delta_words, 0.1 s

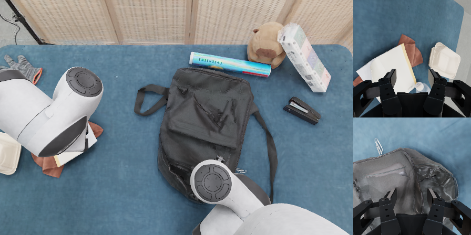R 98 821 119, 9 98 17, -53 20 -82, 52. L -339 715 208, -52 85 -9, -84 -52 -16, 55. Camera 884, 0 93 36, 100 0 0

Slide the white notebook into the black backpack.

R up 2 away 2 tipaway 0 close 33 L down 12 away 2 tipnear 1 cw 7 tipleft 3 close 2
